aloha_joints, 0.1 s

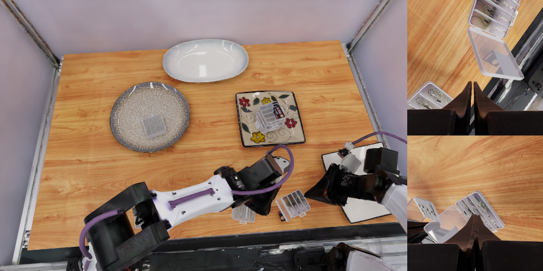R joints -19 74 32 -38 -33 8, 193 -273 41, 31 46 -83, -32 -77 -55, 0. L joints -63 117 76 -15 18 -31, 151 -145 39, -4 -62 -78, -60 -61 52, 0. Camera 50 43 795, 40 -1 -91, -2 -100 0
[-1.100, 2.038, 1.327, -0.256, 0.319, -0.535, 0.00, -0.329, 1.285, 0.554, -0.661, -0.579, 0.146, 0.00]

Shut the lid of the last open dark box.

[-1.100, 2.038, 1.327, -0.256, 0.319, -0.535, 0.00, -0.353, 1.324, 0.542, -0.665, -0.637, 0.129, 0.00]
